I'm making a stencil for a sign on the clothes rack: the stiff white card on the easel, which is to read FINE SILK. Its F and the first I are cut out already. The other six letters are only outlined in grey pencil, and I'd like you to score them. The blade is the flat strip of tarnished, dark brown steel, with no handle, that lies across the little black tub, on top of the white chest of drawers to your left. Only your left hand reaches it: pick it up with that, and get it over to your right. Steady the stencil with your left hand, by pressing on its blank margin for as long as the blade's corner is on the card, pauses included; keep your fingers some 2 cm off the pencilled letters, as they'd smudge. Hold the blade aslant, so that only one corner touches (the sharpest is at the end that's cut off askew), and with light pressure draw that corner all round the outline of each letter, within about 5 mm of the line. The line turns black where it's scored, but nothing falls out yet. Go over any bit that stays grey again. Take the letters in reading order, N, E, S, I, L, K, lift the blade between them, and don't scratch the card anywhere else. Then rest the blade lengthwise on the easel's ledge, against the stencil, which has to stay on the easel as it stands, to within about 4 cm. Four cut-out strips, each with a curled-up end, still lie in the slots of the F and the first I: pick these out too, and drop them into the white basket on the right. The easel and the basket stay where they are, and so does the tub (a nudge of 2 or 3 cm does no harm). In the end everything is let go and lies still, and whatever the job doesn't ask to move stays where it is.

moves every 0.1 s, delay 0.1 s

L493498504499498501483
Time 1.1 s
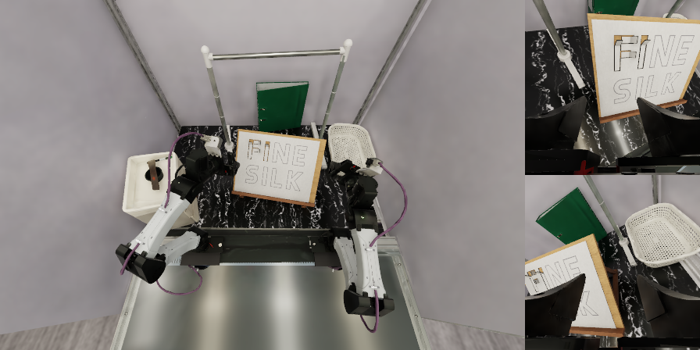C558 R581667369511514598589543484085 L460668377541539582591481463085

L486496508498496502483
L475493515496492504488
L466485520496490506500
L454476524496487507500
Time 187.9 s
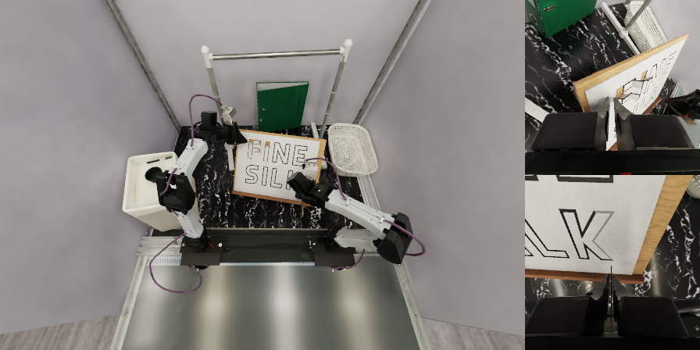C558 R542703359506573568599504487002 L475677415577543548564452441004

R501503501 L494502499500497503500
R501502501 L494502499500497503500
R501502501 L493502499500497503500
L494502499500497503500
L494502499500497503500
L494502499500497503500
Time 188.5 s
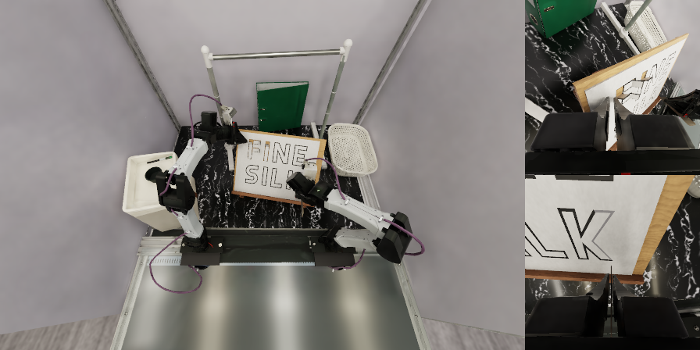C558 R542703359506574567599503487002 L475677415577543548564452441004

L494502499500497503500
L494502499500497503500
L494502499500497503500
L494502499500497503500
R499487511503504501498 L494502498500497503500
R496474521505508503498 L493502499500497503500
R493463532507511505498 L494502499500497503500
R490454539508513506498 L494502499500497503500
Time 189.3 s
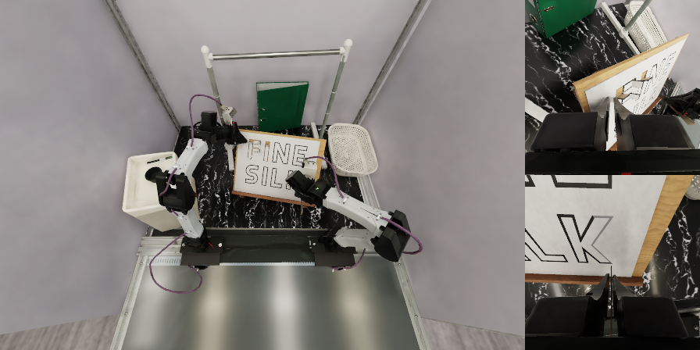C558 R542702362509573568599503484002 L475677415577543548564452441004

R492457541507514505498 L494502499500497503500
R494463541505514504498 L493502499500497503500
R496479524503508503498 L494502499500497503500
R498491508501502503498 L494502499500497503500
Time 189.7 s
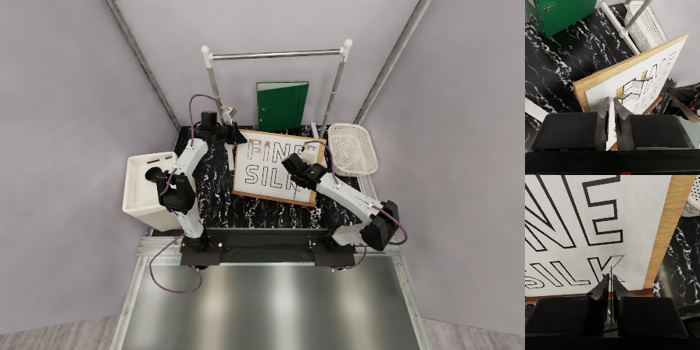C558 R539690375515569571595509472002 L475677415577543548564452441004

R501498496500498502498 L494502499500497503500
R501499495500497503498 L493502499500497503500
R500499495500497504498 L494502498500497503500
R499498497500497504498 L494502498500497503500
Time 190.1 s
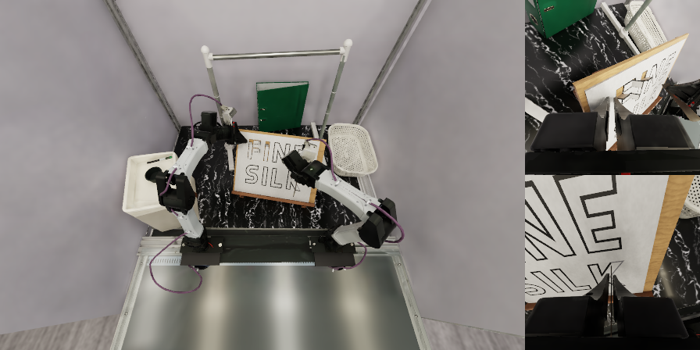C558 R540691376517568571595508470002 L475677415577543548564452441004

R497497497500496504498 L494502498500497503500
R496498497500495503498 L493502499500497503500
R495497497500495503498 L494502498500497503500
R495496497500496504498 L494502498500497503500
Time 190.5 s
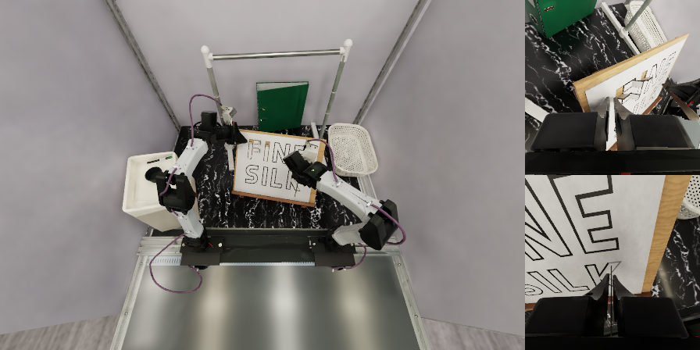C558 R541691376516568571595508471002 L475677415577543548564452441004

R495495498500497504498 L494502499500497503500
R495496497500497504498 L494502499500497503500
R494496503499499503498 L494502499500497503500
R495496510499502501498 L494502498500497503500
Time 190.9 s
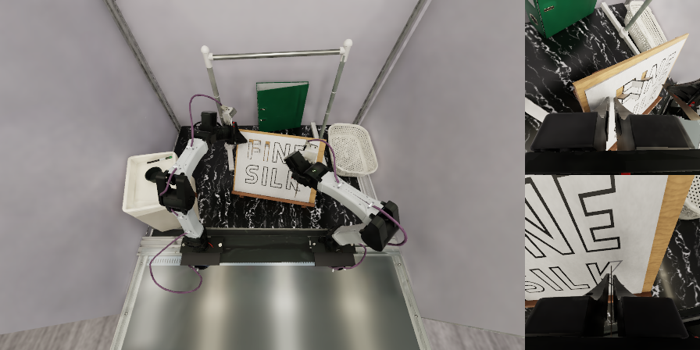C558 R540691376514568572596510472002 L475677415577543548564452441004

R496499513498503499498 L493502498500497503500
R496500513498503499498 L494502498500497503500
R498502509498502499498 L494502498500497503500
R500503506498502499498 L494502498500497503500
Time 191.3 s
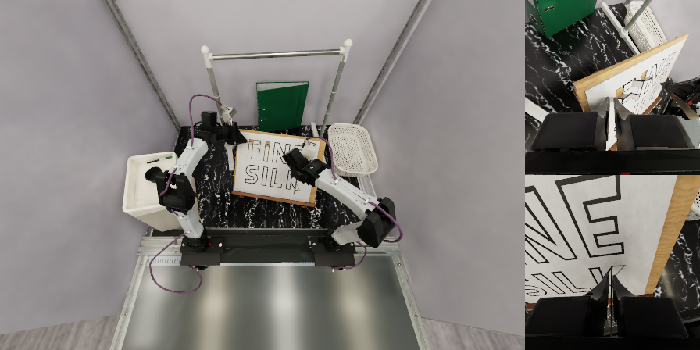C558 R540691379515569570595509471002 L475677415577543548564452441004

R501503506498503498498 L494502499500497503500
R503505508498503497498 L493502499500497503500
R508510501497503496498 L494502499500497503500
R514515495496504495498 L494502499500497503500
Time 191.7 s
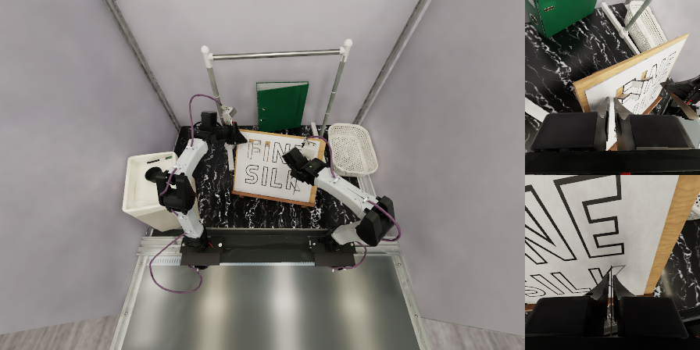C558 R540692379515570570595508471002 L475677415577543548564452441004

R520515493496505495498 L494502499500497503500
R525514492496506495498 L494502499500497503500
R530514492496507495498 L494502499500497503500
R531513492496508495498 L494502499500497503500
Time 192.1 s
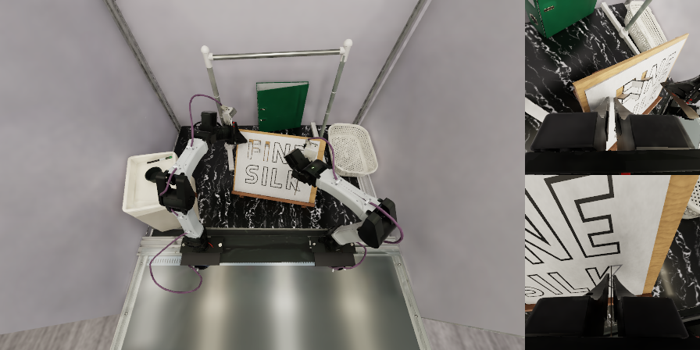C558 R542692378516570570595509470002 L475677415577543548564452441004

R517518494495504495498 L494502499500497503500
R502522495494500495498 L494502499500497503500
R494524495493498494498 L494502499500497503500
R492527493492497493498 L494502499500497503500
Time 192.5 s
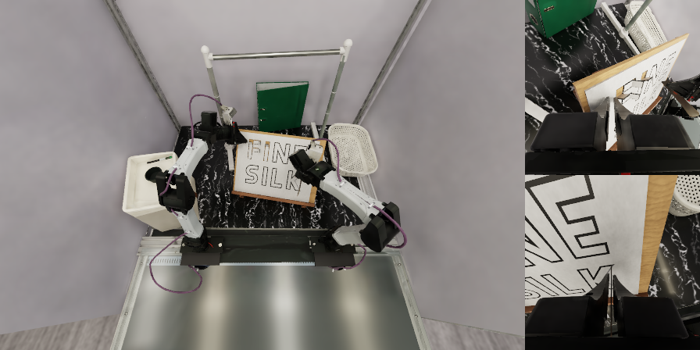C558 R545692377517570569594510467002 L475677415577543548564452441004

R490529492491496493498 L494502498500497503500
R489530490491496494498 L494502499500497503500
R489530489491496494498 L494502499500497503500
R488531489491495494498 L494502498500497503500
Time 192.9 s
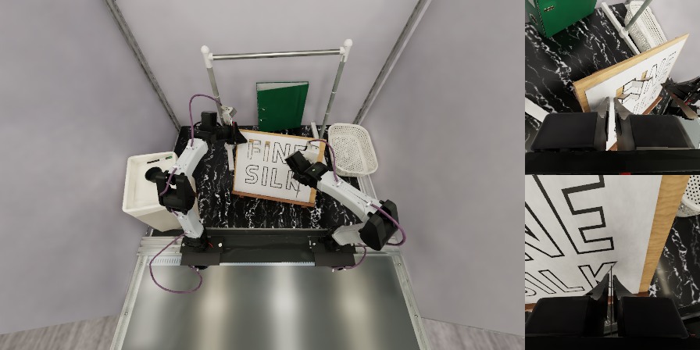C558 R542694376517570569595506471002 L475677415577543548564452441004

R488532488490495495498 L494502498500497503500
R489532488490496495498 L494502498500497503500
R489532488490496495498 L493502499500497503500
R489532487491496495498 L494502499500497503500
